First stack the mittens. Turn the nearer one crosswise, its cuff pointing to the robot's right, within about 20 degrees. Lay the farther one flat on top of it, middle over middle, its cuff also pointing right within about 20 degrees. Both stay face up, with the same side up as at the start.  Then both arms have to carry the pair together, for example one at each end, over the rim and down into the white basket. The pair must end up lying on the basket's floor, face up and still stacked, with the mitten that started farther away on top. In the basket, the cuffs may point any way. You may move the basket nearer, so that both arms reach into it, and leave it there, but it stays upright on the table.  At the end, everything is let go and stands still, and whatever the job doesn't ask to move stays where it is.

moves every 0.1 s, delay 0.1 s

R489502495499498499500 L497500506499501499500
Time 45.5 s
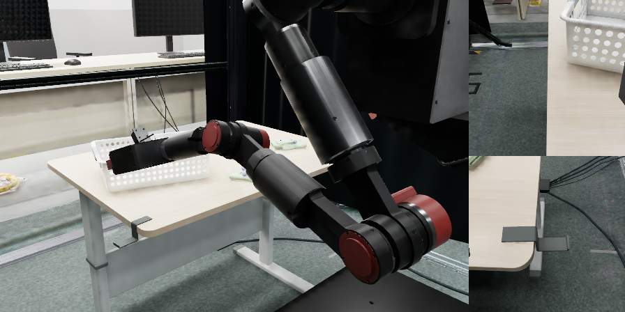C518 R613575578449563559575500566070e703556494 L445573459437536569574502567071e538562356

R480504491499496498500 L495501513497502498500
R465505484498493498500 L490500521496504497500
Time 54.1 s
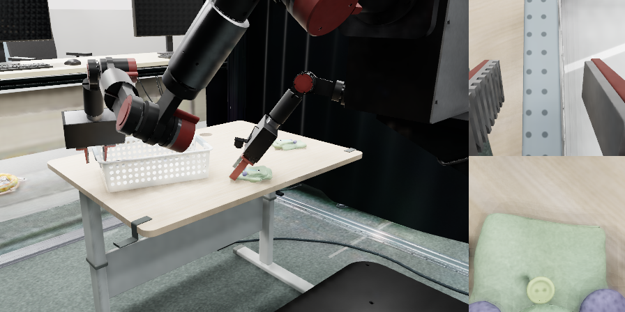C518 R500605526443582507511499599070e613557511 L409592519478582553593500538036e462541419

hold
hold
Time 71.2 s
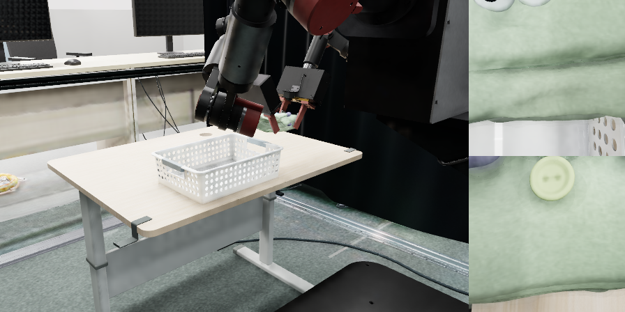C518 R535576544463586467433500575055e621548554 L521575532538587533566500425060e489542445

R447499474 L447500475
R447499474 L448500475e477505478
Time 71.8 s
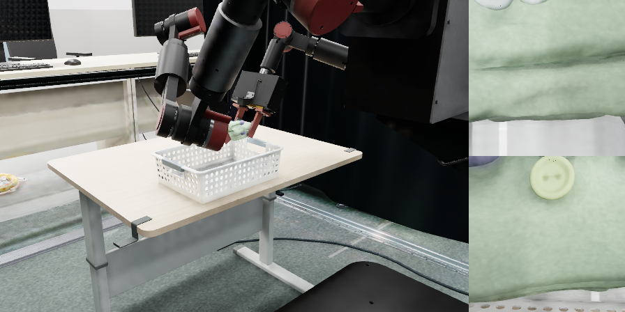C518 R504580528462587467434500575055e599535542 L489579516537587533566500425060e474545430

R491538494e496505483 L491541495
R498539497 L498539498
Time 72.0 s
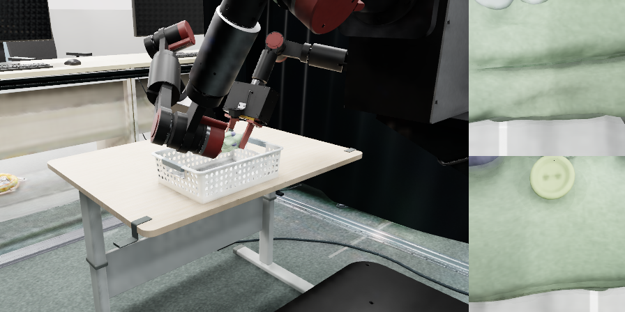C518 R500587527462587468433499575055e596534538 L485586514537586534566501425060e474548426

R499535498 L500535499
R500525500 L500526500
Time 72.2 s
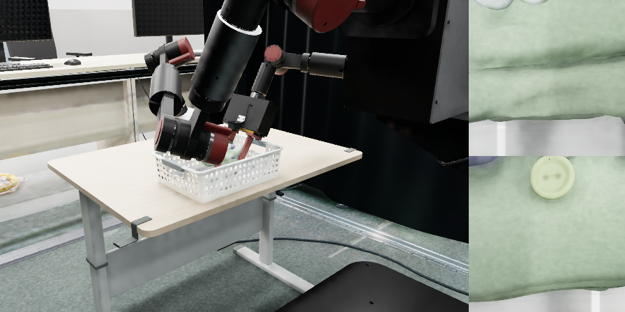C518 R499595526462587467433499575055e596535536 L485595514537586534566500425060e475550424

R500517499 L500518500
R500514500 L500514500
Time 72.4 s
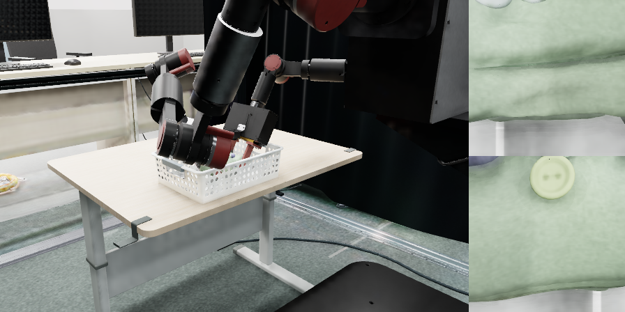C518 R499601526462587467434499575055e596536535 L485600513538586533566500425060e476551423

R501513500 L500513499
R500506499 L500507499
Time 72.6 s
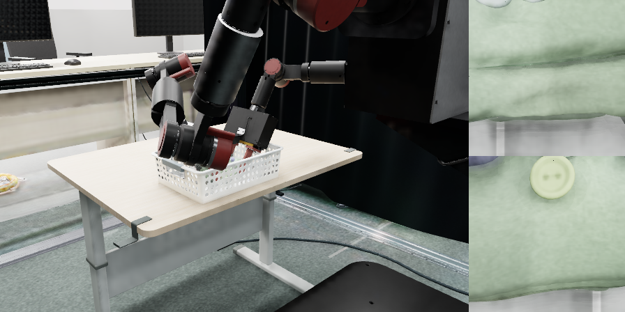C518 R499603526462587467433499575055e596536535 L485602514538586534566500425060e476552422

L500502500
hold
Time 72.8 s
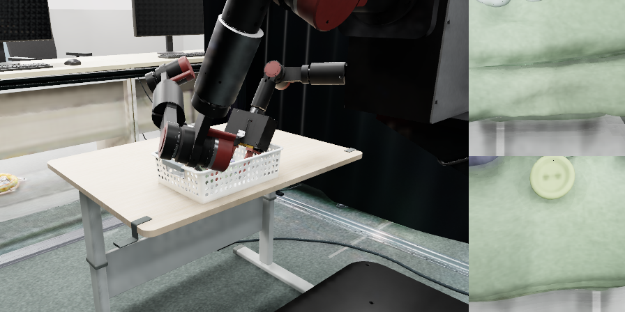C518 R499604526462587467433499575055e596536535 L485603514538586534567500425060e477552422

hold
hold
R500500500500500500516 L500500500500500500514
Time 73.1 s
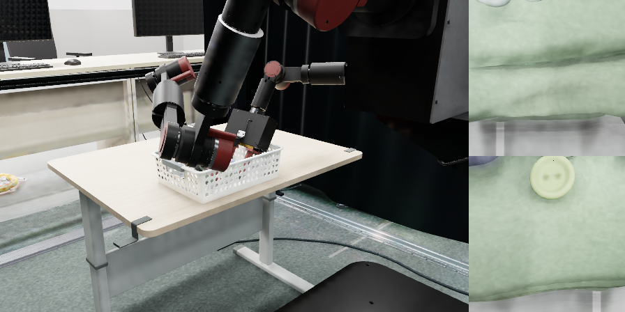C518 R499604526462587467433499575055e596536535 L485603513538586534567500425060e477552422

R500500500500500500516 L500500500500500500511
R500500500500500500512 L500500500500500500508
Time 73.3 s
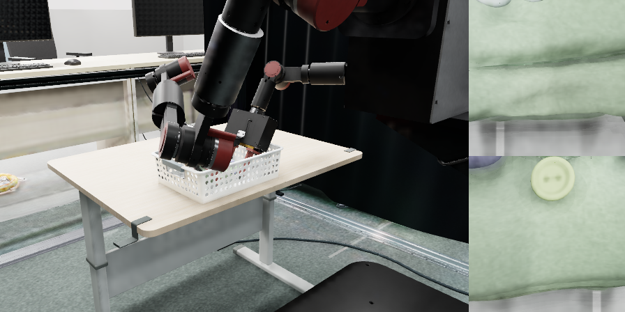C518 R499604526462587467433499575063e596536535 L485603513538586534567500425066e477552422

hold
hold
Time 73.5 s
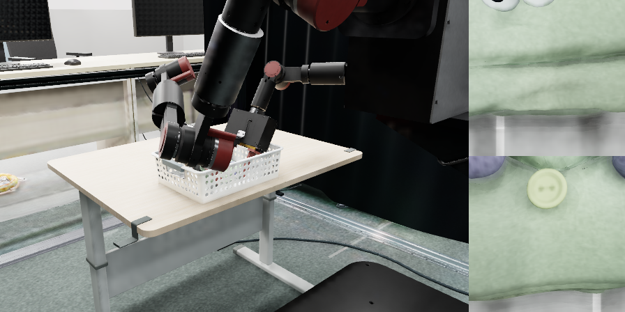C518 R499604526462587467433499575070e596536535 L485603513537586534567500425071e477552422

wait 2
R504491503 L496491497
R508482507 L491482493
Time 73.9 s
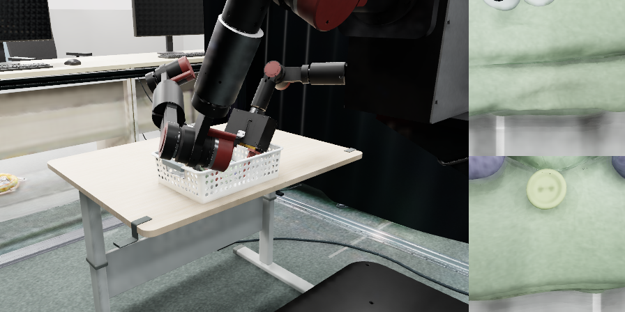C518 R500602526462587467433499574070e597537536 L486603513538586533566500425071e476552422

R510477509 L490477491
R511475509 L489474492
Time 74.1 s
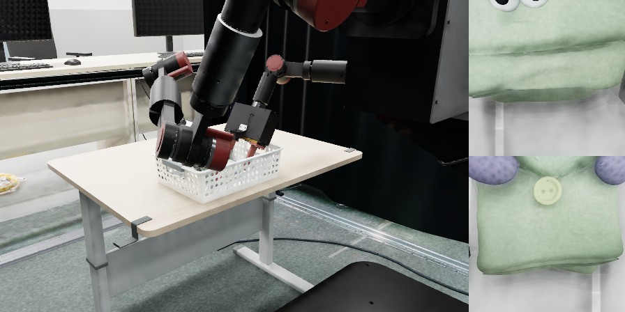C518 R502597528462586467433499574070e598538537 L483598511538586533566500425071e475551421

R512465510 L488464492
R512455510 L487454491
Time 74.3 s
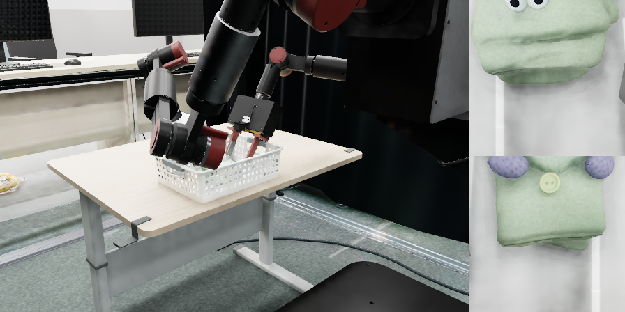C518 R504593529463587467433500574070e599538538 L482593509538586533566499425071e473550421

R512449510 L487448491
R512447511e496490506 L487447490
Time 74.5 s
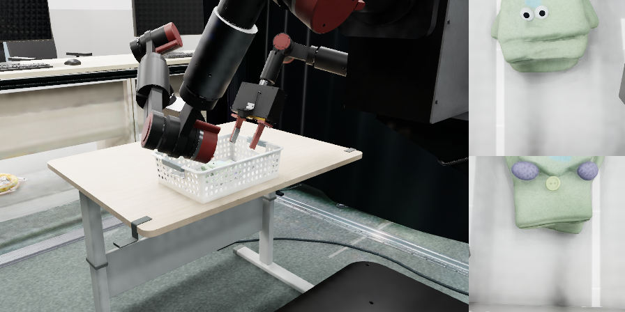C518 R507583531463587467433500574070e600538541 L479583507538586533566499425071e470546422

R509458509e495491502 L490458493
R506470506 L493469495
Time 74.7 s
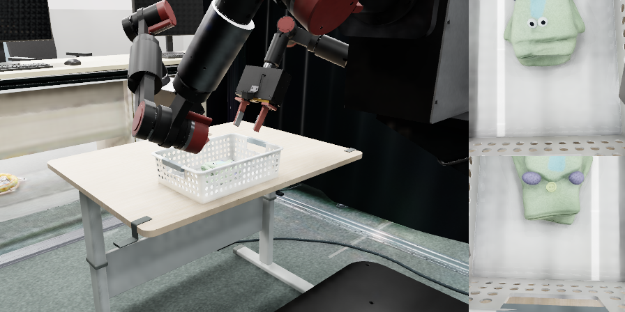C518 R509570534462587467433499575070e599535542 L476570505538586534566500425071e466542423

R504485503 L497484497
R501496501 L499495500
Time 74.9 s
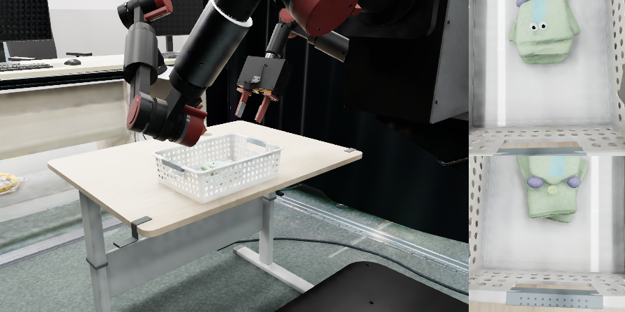C518 R510567535463587467433499574070e598534543 L475567505538586533566500425071e465540424

L500500500
L500500500
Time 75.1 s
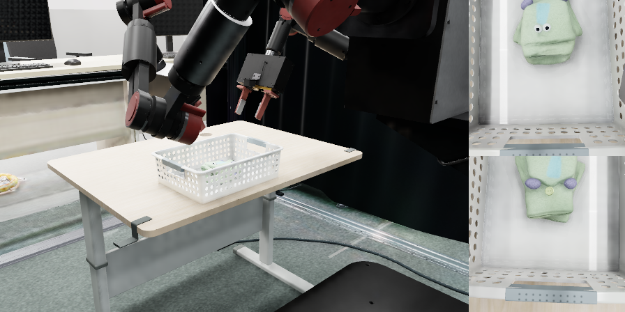C518 R510567535462587467433499574070e598533543 L475566505538586534566500425071e464540424

hold
hold
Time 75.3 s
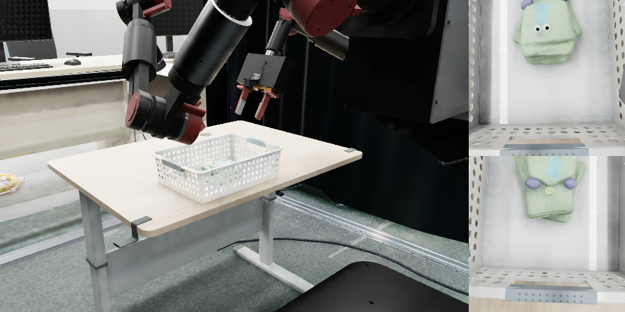C518 R510567535462587467433499574070e598533543 L475566505538586534566500425071e464540424

hold
hold
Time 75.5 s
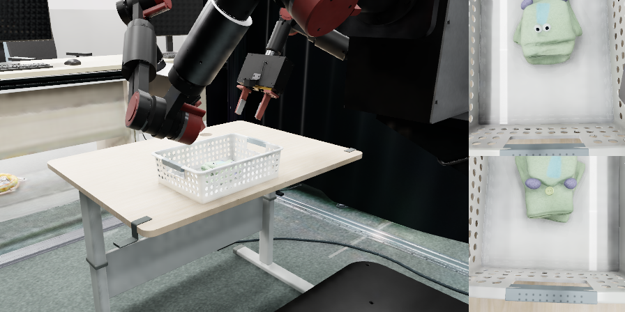C518 R510567535462587467433499574070e598533543 L475566505538586534566500425071e464540424

hold
hold
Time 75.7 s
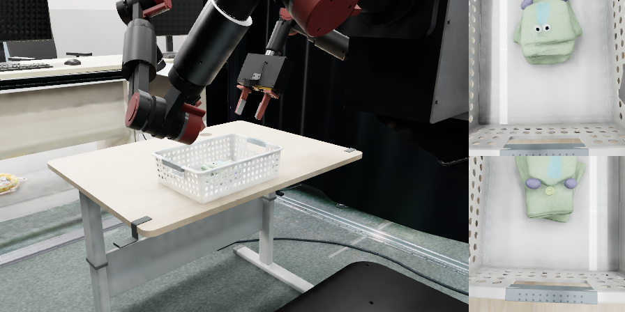C518 R510567535462587467433499574070e598533543 L475566505538586534566500425071e464540424

hold
hold
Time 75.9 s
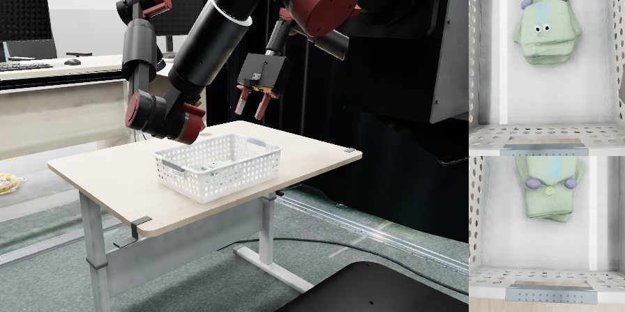C518 R510567535462587467433499574070e598533543 L475566505538586534566500425071e464540424

hold
hold
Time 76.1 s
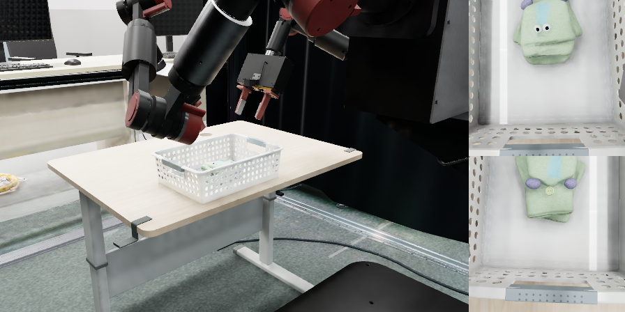C518 R510567535462587467433499574070e598533543 L475566505538586534566500425071e464540424

done
